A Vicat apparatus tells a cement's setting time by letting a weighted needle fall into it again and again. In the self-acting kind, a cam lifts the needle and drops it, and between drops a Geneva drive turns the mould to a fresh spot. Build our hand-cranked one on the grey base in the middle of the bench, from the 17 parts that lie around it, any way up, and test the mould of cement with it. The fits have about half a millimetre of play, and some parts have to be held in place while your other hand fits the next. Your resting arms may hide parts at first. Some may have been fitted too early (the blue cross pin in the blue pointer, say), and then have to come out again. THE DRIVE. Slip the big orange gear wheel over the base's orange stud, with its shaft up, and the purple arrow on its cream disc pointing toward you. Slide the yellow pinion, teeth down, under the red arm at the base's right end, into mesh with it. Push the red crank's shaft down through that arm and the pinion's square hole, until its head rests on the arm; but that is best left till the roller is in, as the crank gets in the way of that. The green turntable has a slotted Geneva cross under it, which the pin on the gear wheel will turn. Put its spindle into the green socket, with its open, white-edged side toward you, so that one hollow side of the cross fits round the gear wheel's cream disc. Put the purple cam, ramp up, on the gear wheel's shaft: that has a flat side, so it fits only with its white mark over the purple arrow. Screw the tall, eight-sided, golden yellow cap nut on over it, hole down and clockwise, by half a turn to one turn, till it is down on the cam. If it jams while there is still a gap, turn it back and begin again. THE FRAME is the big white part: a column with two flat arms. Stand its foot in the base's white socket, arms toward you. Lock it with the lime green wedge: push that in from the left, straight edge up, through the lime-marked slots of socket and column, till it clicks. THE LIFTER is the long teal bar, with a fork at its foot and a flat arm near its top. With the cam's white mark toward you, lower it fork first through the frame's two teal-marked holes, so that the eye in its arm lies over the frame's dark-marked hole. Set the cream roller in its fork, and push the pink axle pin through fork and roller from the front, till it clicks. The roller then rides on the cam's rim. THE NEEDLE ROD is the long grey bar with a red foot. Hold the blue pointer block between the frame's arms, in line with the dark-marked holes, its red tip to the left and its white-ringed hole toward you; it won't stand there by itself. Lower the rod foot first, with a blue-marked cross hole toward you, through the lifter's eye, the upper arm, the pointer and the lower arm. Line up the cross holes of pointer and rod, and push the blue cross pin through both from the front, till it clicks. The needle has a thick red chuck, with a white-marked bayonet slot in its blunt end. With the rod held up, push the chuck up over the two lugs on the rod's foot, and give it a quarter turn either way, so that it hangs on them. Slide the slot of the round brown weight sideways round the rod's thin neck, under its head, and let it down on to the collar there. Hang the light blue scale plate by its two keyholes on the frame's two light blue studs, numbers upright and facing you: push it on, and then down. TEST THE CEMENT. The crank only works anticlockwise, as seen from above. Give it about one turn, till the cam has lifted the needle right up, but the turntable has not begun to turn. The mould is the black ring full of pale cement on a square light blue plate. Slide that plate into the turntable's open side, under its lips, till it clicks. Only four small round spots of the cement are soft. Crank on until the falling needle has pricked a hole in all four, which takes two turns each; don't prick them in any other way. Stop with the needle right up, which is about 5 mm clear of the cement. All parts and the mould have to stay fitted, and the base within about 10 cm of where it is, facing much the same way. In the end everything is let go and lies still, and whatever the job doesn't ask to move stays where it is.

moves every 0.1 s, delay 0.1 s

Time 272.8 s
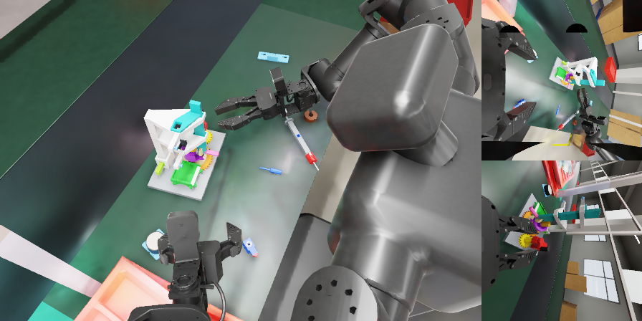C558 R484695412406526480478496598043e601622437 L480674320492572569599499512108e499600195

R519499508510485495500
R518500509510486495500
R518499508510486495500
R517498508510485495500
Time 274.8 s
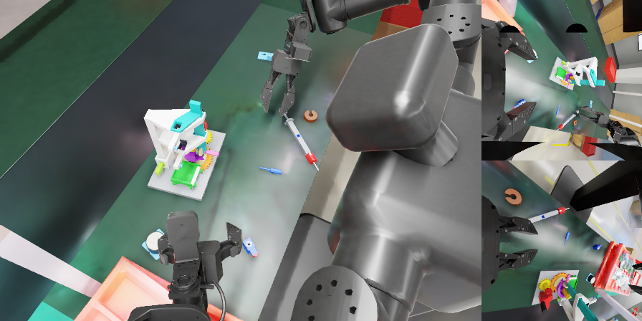C558 R529700422486585450401483500042e610606438 L480674320492572569599499512108e499600195

R515499504510484495500
R515499504509484496500
R515499503509484496500
R516501503509485496500
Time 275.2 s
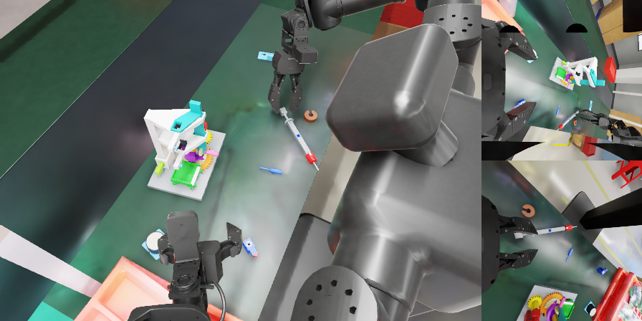C558 R536701424502591459403492478042e609606438 L480674320492572569599499512108e499600195

R512500501507486497500
R507500501505491498500
R501504498502496499500
R500507497
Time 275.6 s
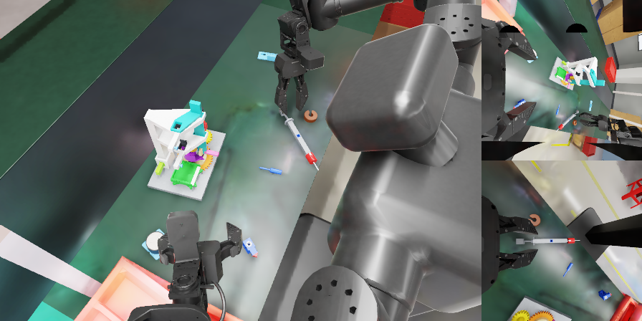C558 R542702424512594469407499462042e608606439 L480674320492572569599499512108e499600195

R501508497
R502507498
R501507498501499500500
R501508498
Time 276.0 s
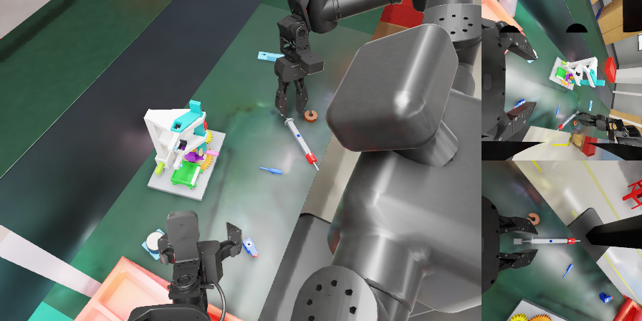C558 R542704424512595470408499462042e608606439 L480674320492572569599499512108e499600195

R501507496
R501504498
hold
hold
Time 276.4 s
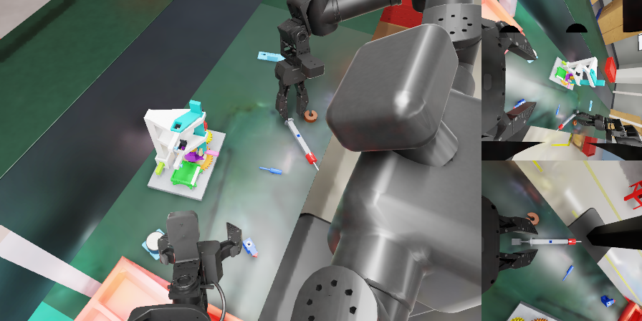C558 R543706423512595470408499461042e607607439 L480674320492572569599499512108e499600195

hold
R501509496
R502516493
R504514494
R503511495
R502511496
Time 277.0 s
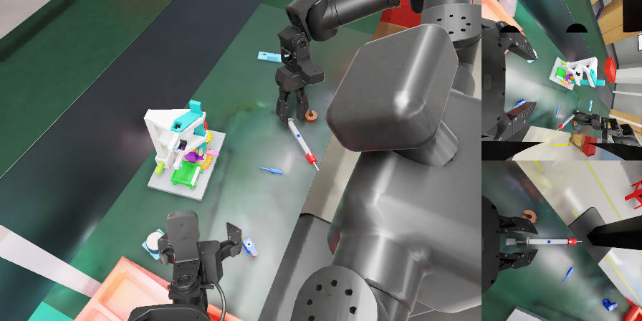C558 R543711421512595470408499461042e606608439 L480674320492572569599499512108e499600195

R502510496
R501508497
R501506498
R501506498
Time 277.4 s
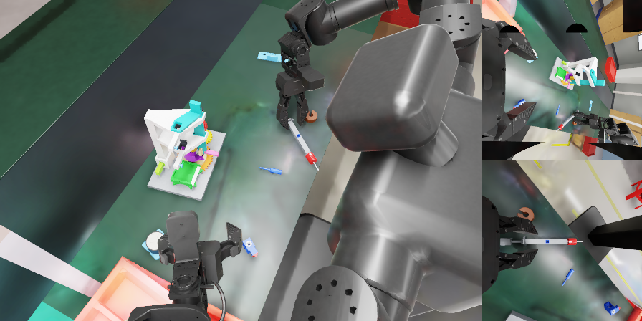C558 R544715420512595470408499461042e606609439 L480674320492572569599499512108e499600195

R501507498
R501508498
R501506499
R500502499
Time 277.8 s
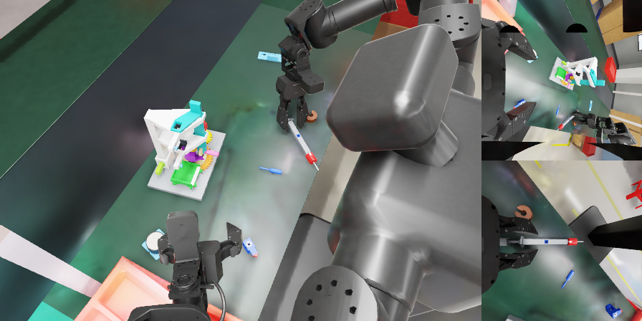C558 R544717419512595470408499461042e605609439 L480674320492572569599499512108e499600195

hold
hold
hold
R500500500500500500460
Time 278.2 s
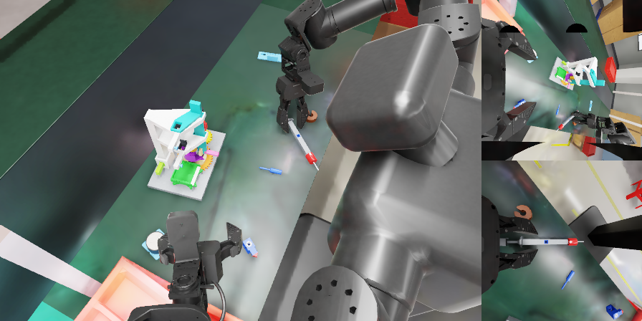C558 R544717419512595470408499461042e605609439 L480674320492572569599499512108e499600195

R500500500500500500460
R500500500500500500467
R500500500500500500484
R500500500500500500484
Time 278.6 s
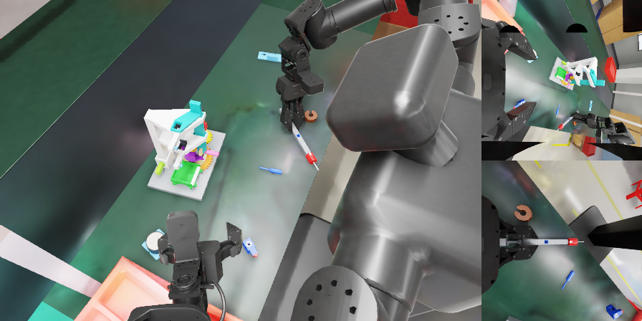C558 R544717419512595470408499461016e605609439 L480674320492572569599499512108e499600195

R500500500500500500484
R500490500
R500480500
R497474501
R497474502
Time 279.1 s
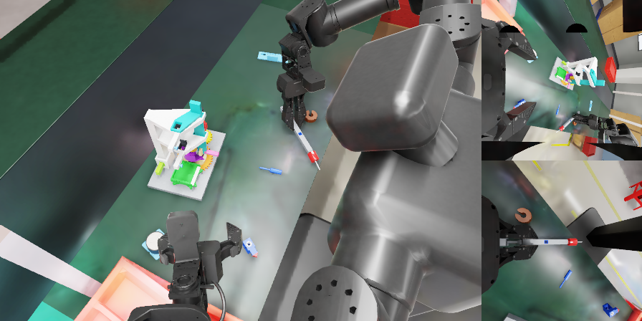C558 R545713419513594470408500461016e607608439 L480674320492572569599499512108e499600195

R498484502
R498494502
R499498501
R499498501
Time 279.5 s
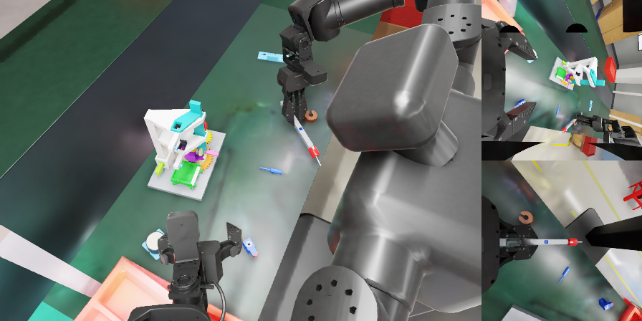C558 R544708419512595470408500461016e609606438 L480674320492572569599499512108e499600195

R499498501
hold
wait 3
R489499489498500506490 L502502502502505504460
R478498478495501512490 L504503504504511508460
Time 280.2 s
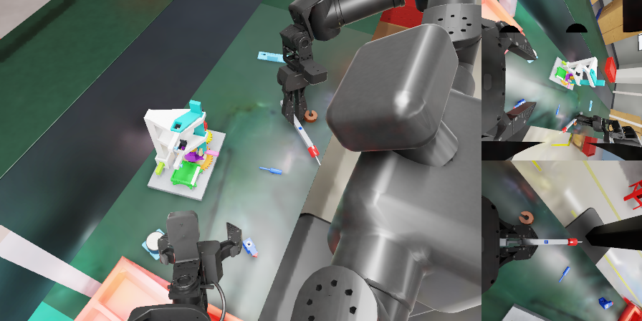C558 R543707418510595469408497461016e609606438 L480674321492571570599501511106e499600195

R484498482496501509490 L505505502503509505460
R485499482496501509490 L504506502503508505461
R479499477495501513490 L505505503504511508477
R486500482497500509490 L506505502502508506487
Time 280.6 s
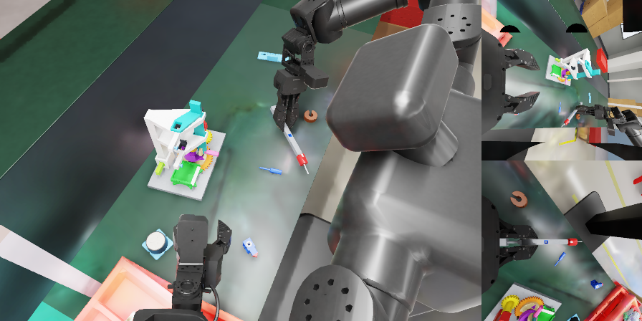C558 R532706408491592462410476464016e611606438 L482675323496566575599514494052e500600195

R487500482497500508490 L505505502502508505500
R479499476495501512490 L506504504504512508500
R486500480496501509490 L504505502503509506500
R487501480496500509490 L504506502503508505500
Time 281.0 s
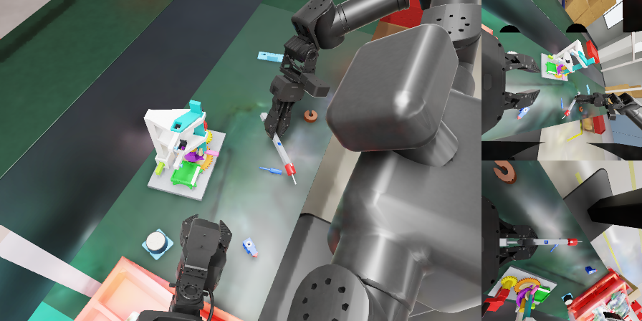C558 R525705401478588458414462467016e611606438 L484676324499562578595524482049e499602196

R480499476494501512490 L505505504504511508500
R486500480496500509490 L504505502502509505500
R486501479496500509490 L504505502502509505500
R479499475495501512490 L504504504504511509500
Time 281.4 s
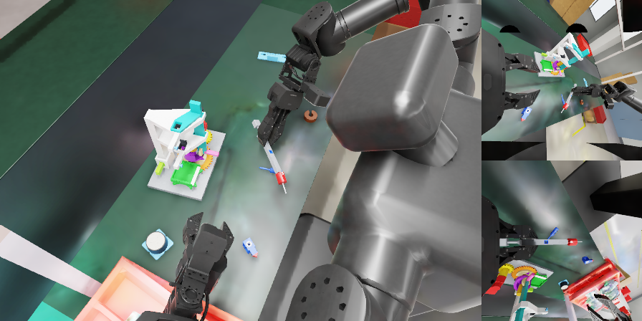C558 R517704393463580453421446472016e610607438 L485678325505559581589535469049e497604197

R486501479496500509490 L504504503503508506500
R486500478495500509490 L504505503503509506500
R480499475494501512490 L505505504504512508500
R486501478496500509490 L503505502503508505500
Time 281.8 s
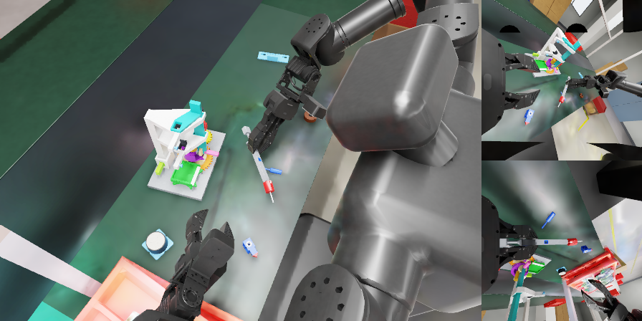C558 R509703386451571449429434477016e608609438 L487679327510556582580545460049e495607198

R486501478496499509490 L503505502503508506500
R479499474495500512490 L505505504504512509500
R486501478496500509490 L504504503502509506500
R498503488498499503490 L502504503503509507500
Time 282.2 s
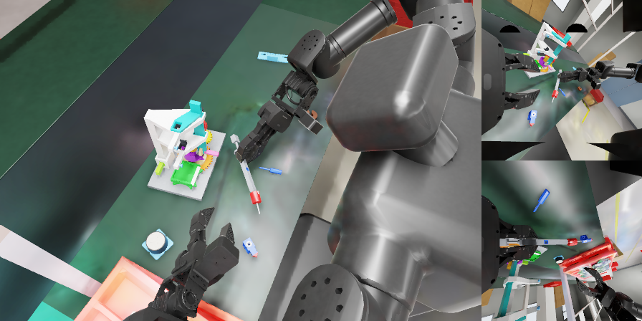C558 R501702378440559446440422481016e604613439 L489680328516553583568555452049e492610200

R501502496 L504504505505513510500
R501501498 L504505505505514510500
R501501498 L504504505505514511500
R501501498 L504504506505515511500
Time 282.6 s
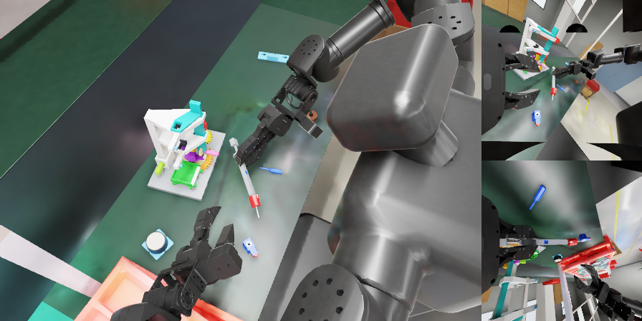C558 R501702376439557445442421482016e603614439 L492682329526550582547568444049e488615204

R501501498 L504504506505515511500
R501501498 L502505506505514511500
L503504506505514511500
L503504506505514511500
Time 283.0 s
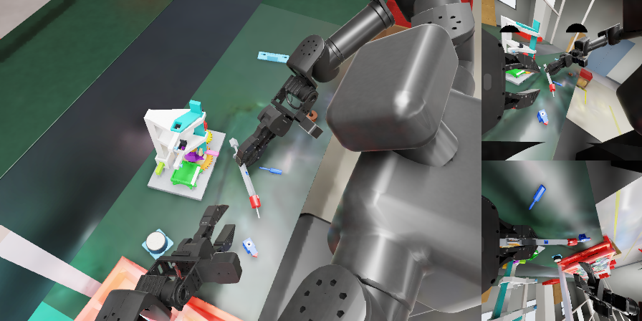C558 R501702376440557444442421482016e603614439 L495685331536550579522578441049e483621210

L503503506505514511500e492516514
L504504506506514511500e493517515
L505504506506514510500
L505504506505514510500
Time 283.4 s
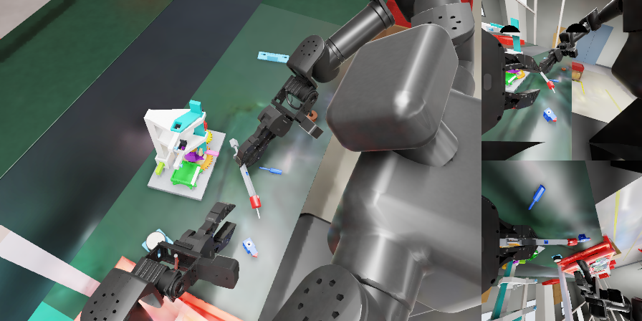C558 R501702376440557444442421482016e603614439 L498687333544550574497583445049e480626216

L503503507505515511500
L503503507506515511500
L503503507506514511500
L504503506505514511500
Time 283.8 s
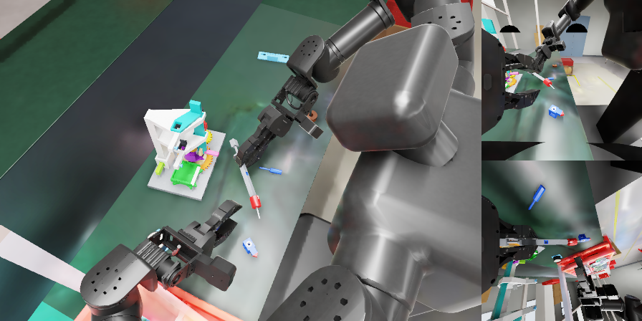C558 R501702376440557444442421482016e603614439 L500689335551553567472585455049e476630224

L505502507505515511500
L505502507506515511500
L505502507506514511500
L506503506505513510500
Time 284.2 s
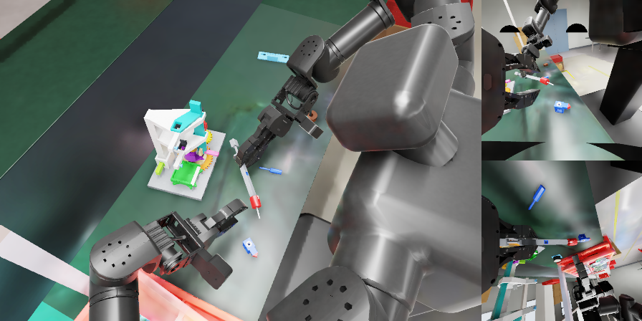C558 R501702376440557444442421482016e603614439 L502692337556558560450581469049e472632231

L508503507505514509500
L508504507503508505500
L506503508502502502500
L505505505
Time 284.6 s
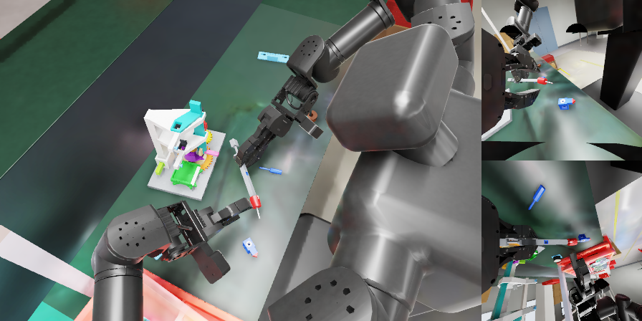C558 R501702376440557444442421482016e603614439 L504693339558560556440577479049e471634236

L507504504
L506505504500501500500
L506505504e502508507
L505505504
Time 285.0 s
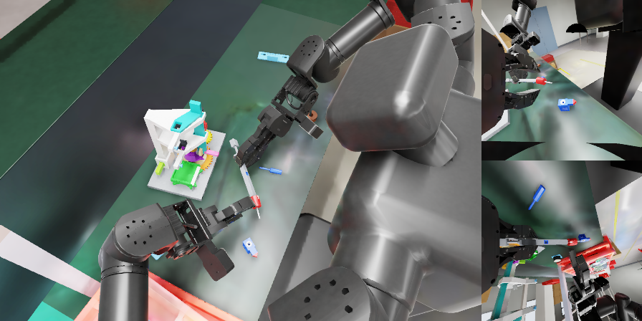C558 R501702376440557444442421482016e603614439 L506695341558560556439577480049e471635237

L503503502
L500501501
hold
hold
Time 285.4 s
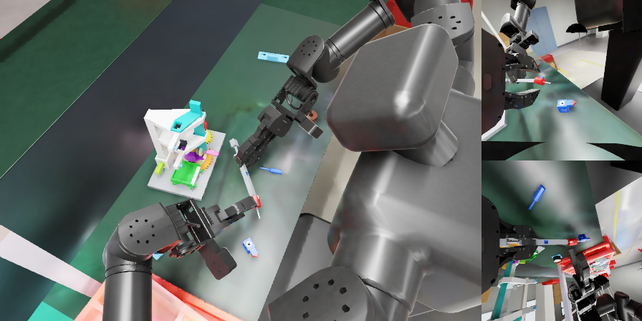C558 R501702376440557444442421482016e603614439 L507696341558560555440577480049e472637238

L504504505501499501500
L507508508502498502500
L510507506502498501500
L508506505
L506505504
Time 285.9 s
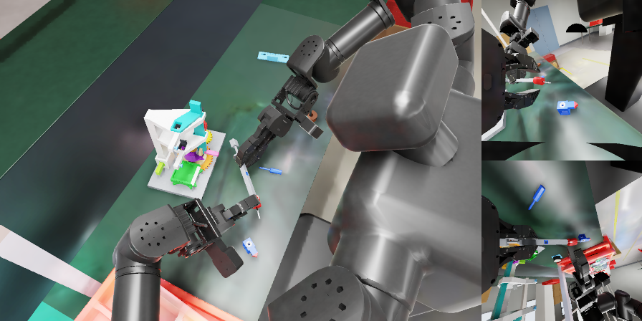C558 R501702376440557444442421482016e603614439 L509698344555560558439576480049e473639237

L506505505
L505505504
L503504502
L503504502
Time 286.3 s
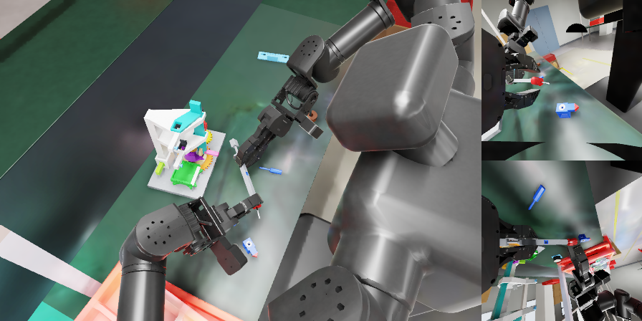C558 R501702376440557444442421482016e603614439 L511700346555559558439576480049e473640239

L504505504
L504504503
L502502501
hold
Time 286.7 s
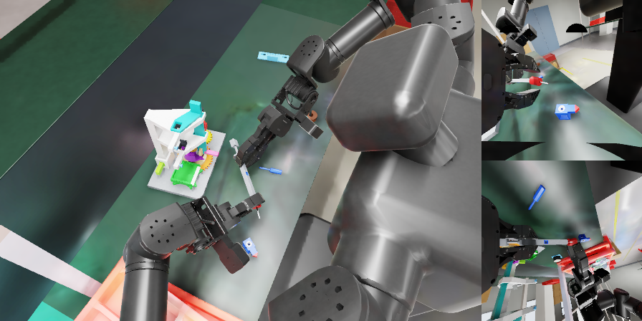C558 R501702376440557444442421482016e603614439 L512701347555559558439576480049e474641239

hold
hold
L501501500500500500460
L500501500500500500460
L500500500500500500461
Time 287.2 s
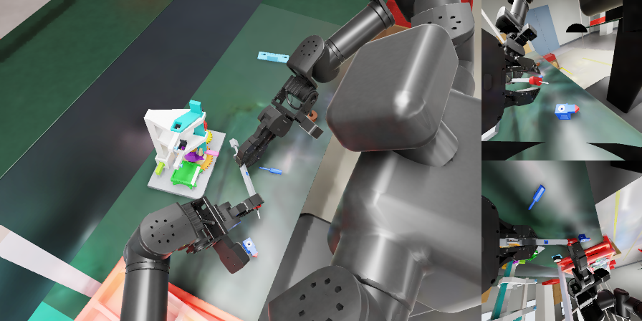C558 R501702376440557444442421482016e603614439 L512702347555560558439576480025e474641239

L500500500500500500476
L500500500500500500476
L500500500500500500476
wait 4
L500500501499503500490
R501501500 L500500501498505499490
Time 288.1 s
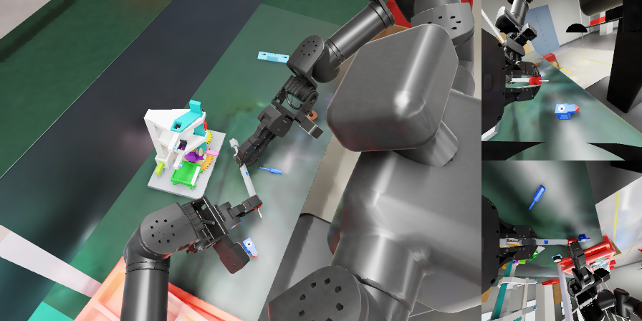C558 R501702376440557444442421482016e602614439 L512702347556560558438576480025e474641240

R500501500501500495490 L499500502497503505490
R500500500503500490490 L499500501496501512490
R499498499504500490490 L500498501496500515490
R499497499504500490490 L500497501496500514490
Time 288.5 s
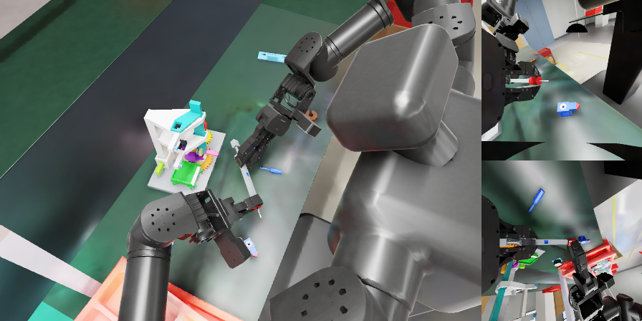C558 R502703376446566447433429480016e601613439 L512702347549570552428566477025e472641244

R500498499503500489490 L500498501497501514490
R499498500503500489490 L500498501497501514490
R499498499503499489490 L500498501496501514490
R499498499504499490490 L500498501496501514490
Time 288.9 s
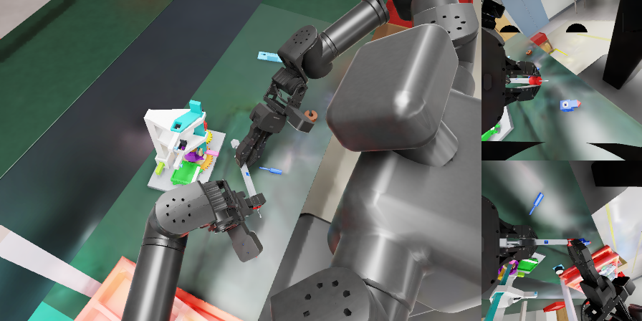C558 R502703376459576450422442477016e598613440 L512702347534582546417549474025e470640248

R498498500504499490490 L500498501497500515490
R499499499503499489490 L501498500497500514490
R500499499503500489490 L501499500496501514490
R499499500504500489490 L500499501496501514490
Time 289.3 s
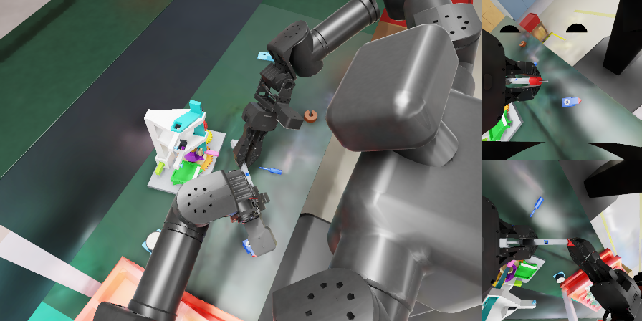C558 R502703376472584454413457474016e593613440 L512702347515590541408528472025e470640254

R500498500504499489490 L500499501496501514490
R499498500503499490490 L500498501496500514490
R499499500503500489490 L500499501496500514490
R500499500504500489490 L500500500496501514490
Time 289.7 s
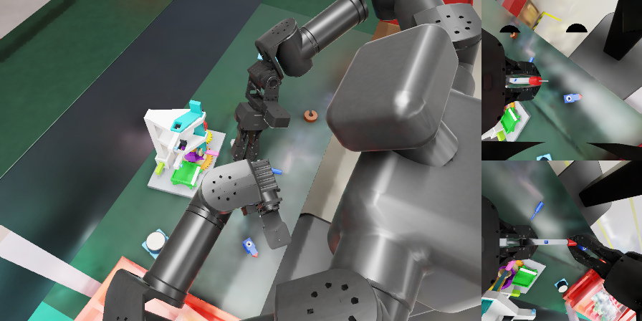C558 R503703376484589458408471472016e587613440 L512702347499593536405510471025e470641262

R499499500502499494490 L501499499498501508490
R499499501 L501499498
R499499503 L500499498
R499499503 L500500498
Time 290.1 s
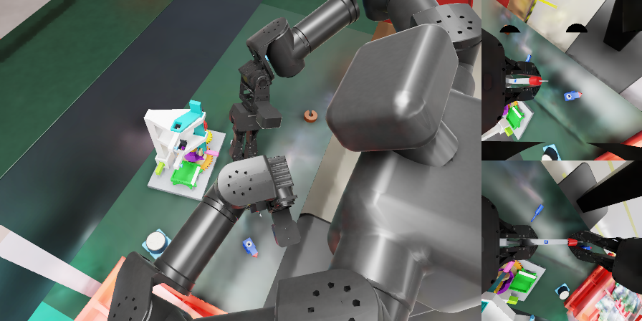C558 R503703376492591460407479471016e582613440 L512702346490594533404500472025e470642267

R499499503 L500500497e495492500
R499500504 L501500497e495491500
R499499503 L499499498
R499499502
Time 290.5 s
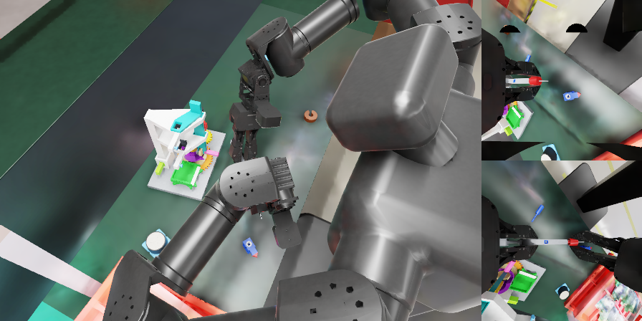C558 R502703376492591460407479471016e582613440 L512702346490594533404500471025e469640267

hold
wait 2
R499499504 L501500497
R498499506 L502500495
R497500507 L502500493
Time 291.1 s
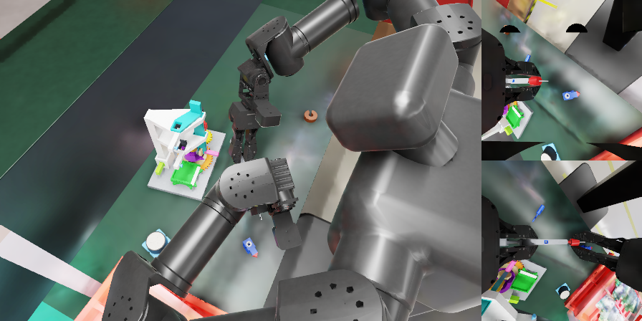C558 R502703377492591460407479471016e582613440 L513702345490594533404500472025e469640266

R498499507 L502500493501500501490
R499506505502501497490 L500506496
R499512504504501494490 L499513497e499498497
R500517499505500492490 L497518498e499499497
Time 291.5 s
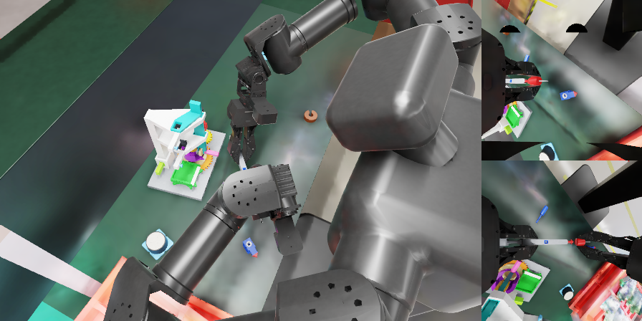C558 R501704380494592462406482471016e580613439 L513703343490593535404500472025e469641264

R500519498506500492490 L494520499
R500512498503500495490 L497513499
R501510499503499496490 L498511499
R501512500504500495490 L498512500
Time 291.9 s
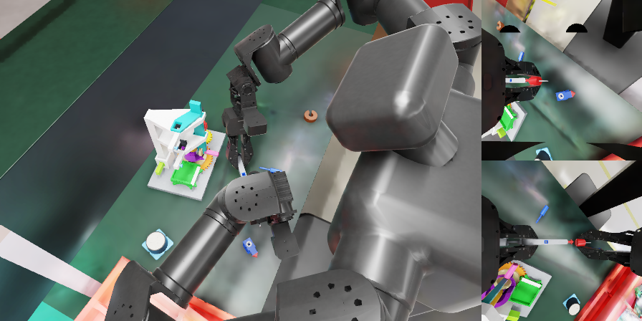C558 R501710380503595469404494471016e572615438 L512709343489593535404500472025e469641263

R501512498503500495490 L498513499
R501508499502500497490 L498509499
R501508500 L498507499
R502508499501499498490 L499508499
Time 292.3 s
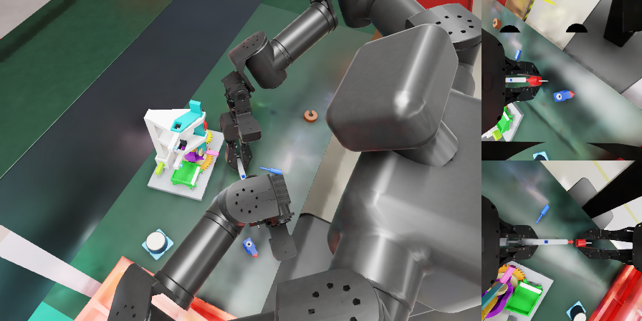C558 R501714380507596472404498471016e568616436 L511713343489593535404500472025e470642262

R502508499 L499509499
R501508499 L499509499
R501509500 L499508499
R501507500 L500506499
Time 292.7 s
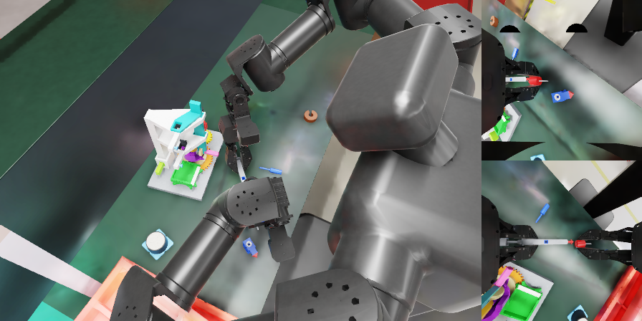C558 R501716380508596473404500471016e567617436 L511716343489593535404500472025e470643262

R501504499 L500503499
R501502499
R501501499
hold
R501501500
hold
R501501499500500500524 L500501500500499500522
R501501499500500500524 L500500500500499500522
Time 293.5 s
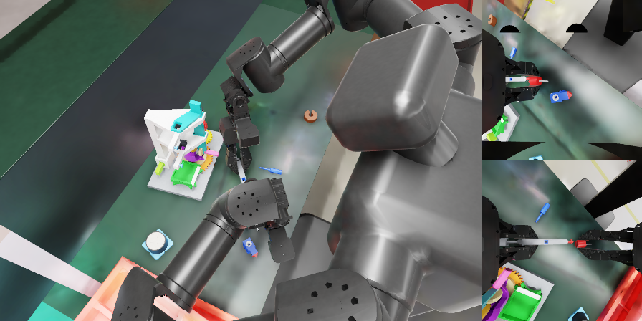C558 R501717380509596473404500471017e567617436 L511717343489593534404500471025e471643262

R501500500500500500521 L500500500500500500519
R500500501500500500509 L500500500500500500508
hold
hold
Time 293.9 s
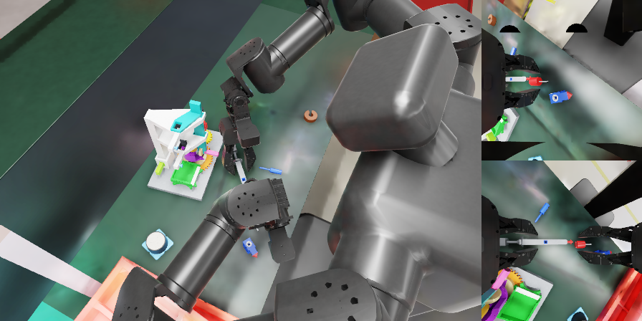C558 R501717380509596472404500470038e567617436 L511717343489593534404500471045e471643262

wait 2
R499491503 L501491497
R499483505 L501482494
R496468509 L502469491
R494459511 L503461489
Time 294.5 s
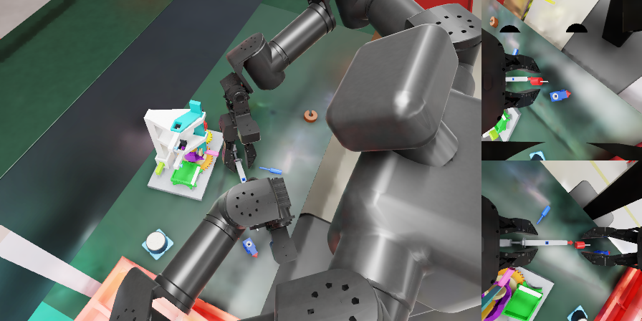C558 R502711382510596473405501470038e568615437 L512711340489594533404499471045e470642261

R493472508 L503474495
R496489503 L500491500
hold
hold
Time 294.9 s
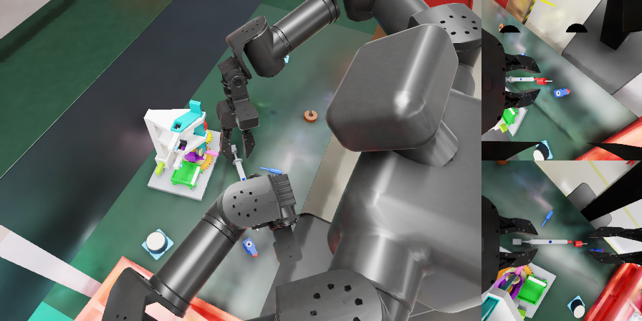C558 R500704384508596473404500470038e570612438 L512704338489593534404500471045e468639259

hold
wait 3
L495496498500493495540
L490493496500486491540
L486492496501483490540
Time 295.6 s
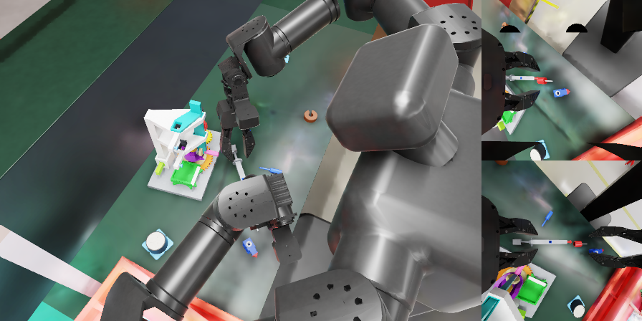C558 R500704384509596473404500470038e570612438 L510703338492594533408506462073e468638255

L488493495501484489534
L487493495501484489523
L486493496501483489513
L487493495500483489505
